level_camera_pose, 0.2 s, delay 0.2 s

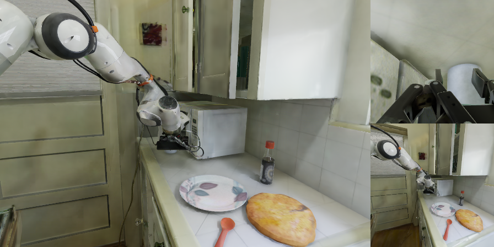R -51 321 974, 4 74 67, -100 0 5, 45. Camera 376, 0 20 98, 100 0 0
R487580493504574567400500505045

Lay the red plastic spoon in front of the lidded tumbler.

R493571457500586551401492512046
